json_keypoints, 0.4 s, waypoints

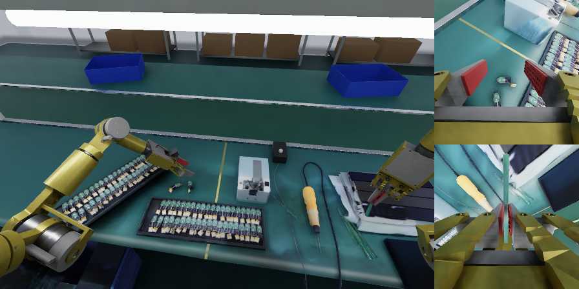R 418 -495 205, -5 15 -99, -71 -70 -7, 7. L 625 125 119, 19 -63 -75, -92 -39 9, 63. Base. Camera 60 1 781, 73 0 -68, -1 -100 -1
{"right": {"points": [424.5, -513.3, 323.5, 427.8, -485.3, 206.1, 408.7, -504.4, 204.1]}, "left": {"points": [601.5, 200.4, 209.6, 586.9, 108.7, 123.2, 662.5, 141.0, 115.5]}, "base": [0.0, 0.0, 0.000]}

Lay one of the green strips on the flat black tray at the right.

{"right": {"points": [414.9, -525.5, 330.8, 419.5, -497.7, 213.3, 399.0, -516.2, 211.4]}, "left": {"points": [601.3, 200.0, 209.7, 585.9, 108.1, 123.0, 663.6, 141.4, 115.4]}, "base": [0.0, 0.0, -0.003]}
